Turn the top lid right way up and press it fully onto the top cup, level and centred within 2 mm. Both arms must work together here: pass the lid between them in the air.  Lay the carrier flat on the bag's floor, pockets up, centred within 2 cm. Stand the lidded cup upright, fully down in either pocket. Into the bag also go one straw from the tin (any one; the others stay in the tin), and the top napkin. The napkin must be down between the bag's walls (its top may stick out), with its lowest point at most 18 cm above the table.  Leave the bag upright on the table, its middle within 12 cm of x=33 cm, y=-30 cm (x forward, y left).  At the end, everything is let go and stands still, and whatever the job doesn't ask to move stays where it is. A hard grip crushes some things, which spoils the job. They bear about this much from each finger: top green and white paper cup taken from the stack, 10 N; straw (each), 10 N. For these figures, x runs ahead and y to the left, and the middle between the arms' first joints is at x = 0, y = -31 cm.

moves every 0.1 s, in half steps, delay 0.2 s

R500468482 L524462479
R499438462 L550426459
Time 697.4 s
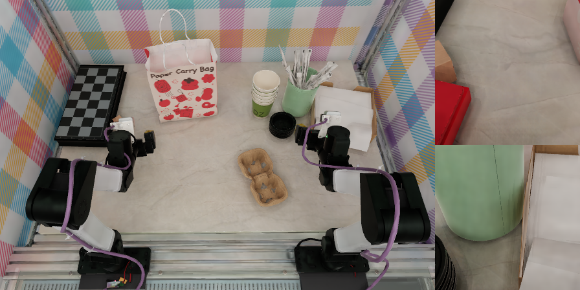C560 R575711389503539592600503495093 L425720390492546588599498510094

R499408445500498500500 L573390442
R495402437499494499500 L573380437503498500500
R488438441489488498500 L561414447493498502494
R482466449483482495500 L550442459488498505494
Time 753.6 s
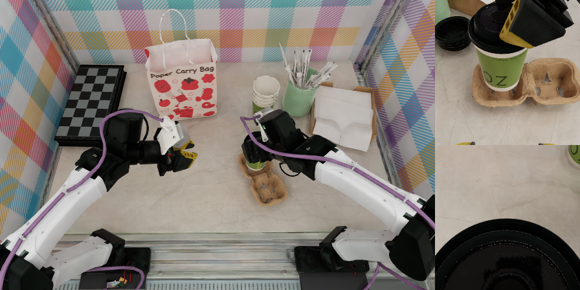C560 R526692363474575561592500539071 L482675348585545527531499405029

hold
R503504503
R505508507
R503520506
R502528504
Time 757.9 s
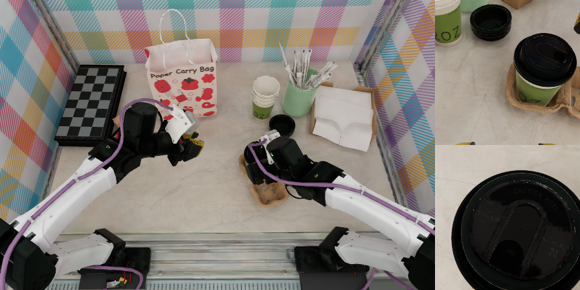C560 R529702351471574560591502542076 L485676359574551543553496415032

R547556430481514485491 L520446594504444498500
R541576454481514485491 L516446590504446498500
R531588471481512485491 L510446587504446498500
R523574486485510489491 L504452568504456498500
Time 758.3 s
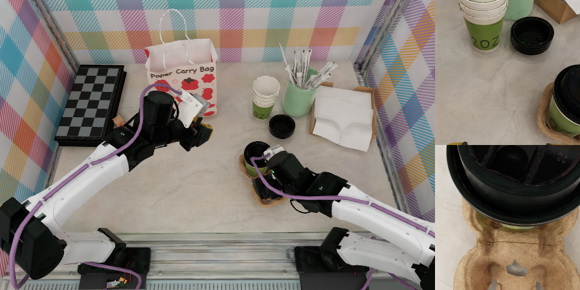C560 R533710341475581554592501540063 L490673371562554557570496429036

R508540497493508496491 L505458566503454500500
R501512501499506501491 L505462569499452501500
R500496503502506504491 L510462579497446503505
R503498500500506503491 L508466580496444504505
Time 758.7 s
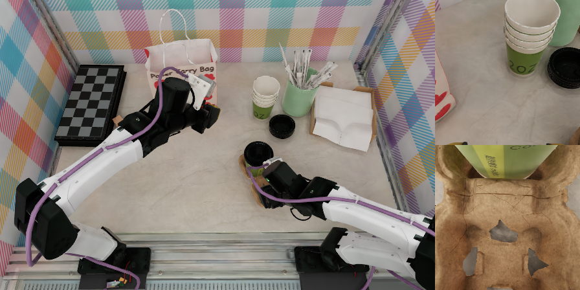C560 R535720339481586548592498539049 L493668382548553569583496445036

R504500498500506503491 L504470576495442506505
R504500498500506503491 L500472575495442506500
R504500498499504501491 L497476572493442507500
R504500498500502500491 L495480568492442509500
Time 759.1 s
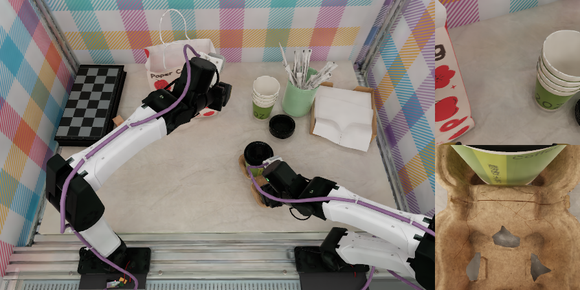C560 R535720339481585549593499538036 L498663396530555578594496467042

R504500498500502500491 L492484560493444507500
R504500498500500500491 L488494546496450507500
R504500498500500500491 L482502529496456507500
R503500500500500500491 L478508512495468509500
